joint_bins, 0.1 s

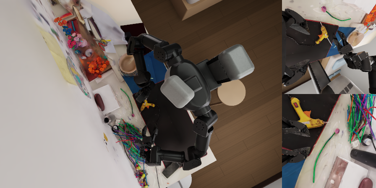R joints -30 -50 73 -130 -87 33 -67, 301 -78 46, 49 15 -86, 40 -91 7, 36. L joints -39 51 -48 -95 24 40 -96, 306 153 158, -55 -67 -49, -76 18 62, 85. Camera 296 -43 1484, -2 -5 -100, -89 47 0

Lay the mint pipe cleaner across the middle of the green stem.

145 122 131 121 144 106 118 99 128 128 128 128 128 128 128 233
